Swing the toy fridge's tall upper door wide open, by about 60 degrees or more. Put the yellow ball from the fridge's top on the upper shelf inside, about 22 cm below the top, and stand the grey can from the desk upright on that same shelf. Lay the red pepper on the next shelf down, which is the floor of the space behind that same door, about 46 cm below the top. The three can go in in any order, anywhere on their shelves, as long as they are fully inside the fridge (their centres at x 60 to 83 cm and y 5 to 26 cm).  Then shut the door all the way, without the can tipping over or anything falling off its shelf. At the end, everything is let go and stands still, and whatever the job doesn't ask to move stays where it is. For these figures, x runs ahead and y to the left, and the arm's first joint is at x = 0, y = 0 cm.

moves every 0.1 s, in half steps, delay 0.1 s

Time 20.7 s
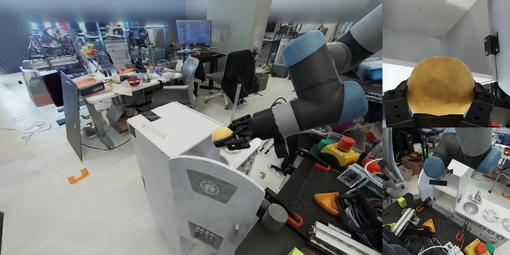C535 R522573341423556529465499406053

R605518382489494491490
R562510423493496495490
R531504457
R515502480
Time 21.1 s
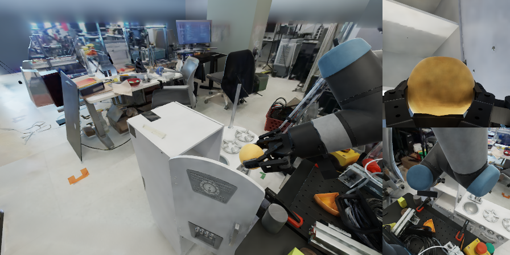C535 R537576326425562523467496406053

R507500491
R502500496
hold
hold
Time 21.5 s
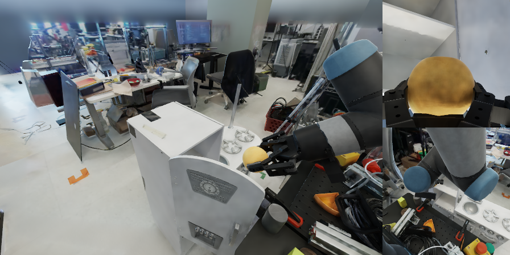C535 R538576324425562523468495406053

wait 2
R493504511
R475516537502502500490
R445538574506502503490
R408566612509504505490
R366596643513506510490
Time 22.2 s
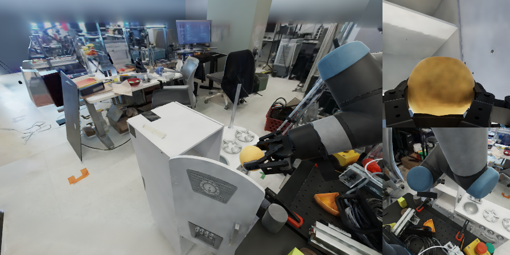C535 R536577327425562524467496406053

R330628659515506512490
R356608625511506511490
R337630617510506513490
R322648601510506517490
